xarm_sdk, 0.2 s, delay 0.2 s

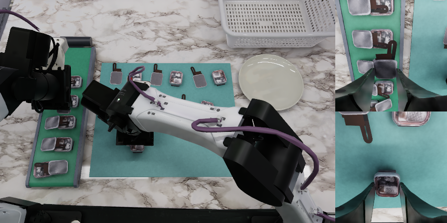R 215 81 28, 24 0 -97, 2 -100 0, 38. L 287 264 107, 46 1 -89, 1 -100 0, 34. Camera 7 3 704, 40 0 -92, 2 -100 1
right.set_servo_cartesian([214.9, 80.6, 27.7, 179.8, -14.1, 1.4])
right.set_gripper_position(362)
left.set_servo_cartesian([286.5, 264.3, 106.8, -179.8, -27.6, 0.8])
left.set_gripper_position(327)

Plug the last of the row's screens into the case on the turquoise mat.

right.set_gripper_position(502)
left.set_servo_cartesian([285.9, 264.2, 105.8, -179.7, -27.4, 0.8])
left.set_gripper_position(222)
